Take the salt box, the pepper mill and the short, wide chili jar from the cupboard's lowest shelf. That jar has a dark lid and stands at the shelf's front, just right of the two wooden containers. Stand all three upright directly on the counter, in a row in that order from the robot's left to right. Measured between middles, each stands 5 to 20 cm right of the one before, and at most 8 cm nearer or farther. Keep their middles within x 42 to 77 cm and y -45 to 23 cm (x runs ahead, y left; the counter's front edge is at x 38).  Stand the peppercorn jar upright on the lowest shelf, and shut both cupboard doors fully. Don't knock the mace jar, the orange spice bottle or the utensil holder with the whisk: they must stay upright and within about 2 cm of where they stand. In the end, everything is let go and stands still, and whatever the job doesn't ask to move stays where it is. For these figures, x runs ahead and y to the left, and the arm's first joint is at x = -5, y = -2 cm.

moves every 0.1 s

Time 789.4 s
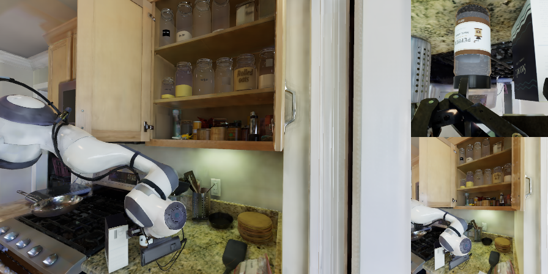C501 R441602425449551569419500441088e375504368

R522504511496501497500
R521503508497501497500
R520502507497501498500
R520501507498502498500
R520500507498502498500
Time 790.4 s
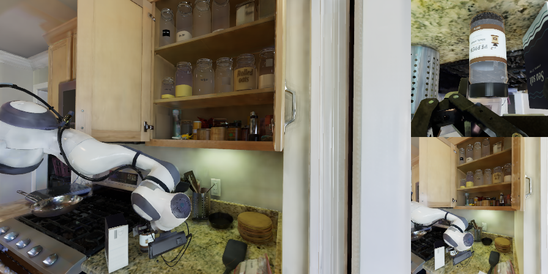C501 R446604431452558566419500441088e375507370

R514498500
R511498500
R507498500
hold
R497500501
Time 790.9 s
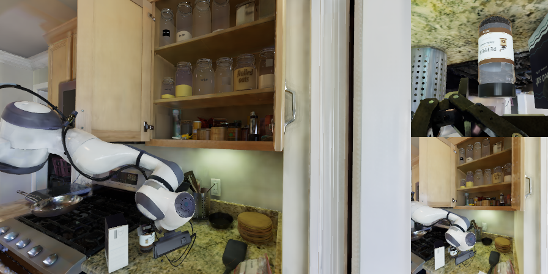C501 R450604430453558567418500442088e378507371

R495500501
R495499501
R497498500
R499497500
R499498499
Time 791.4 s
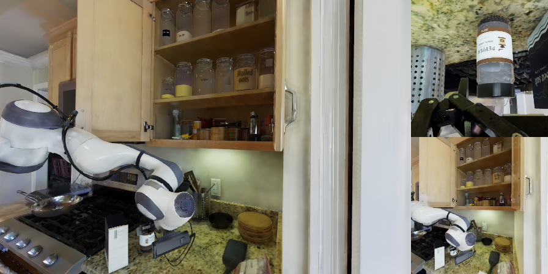C501 R449604431453558566418500442088e378507370

hold
R500500498
R500501498
R500501498
R500501498
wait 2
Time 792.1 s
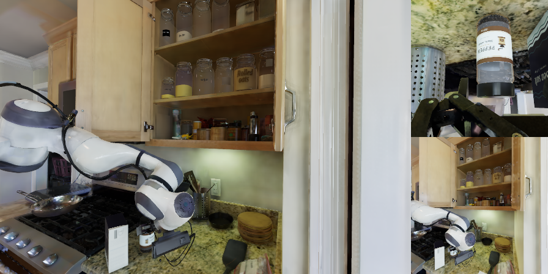C501 R449604431453558567418500442088e378506370

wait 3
R493505509
R487511518
R483515526
R481516533
R483514533
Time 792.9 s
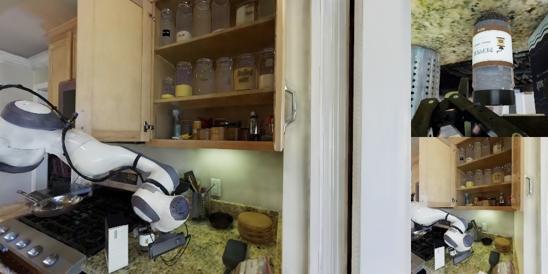C501 R444608436452557566419500441088e376507370

R486512531
R493508523e496506502
R495508520e497506502
R497507518
R496506518
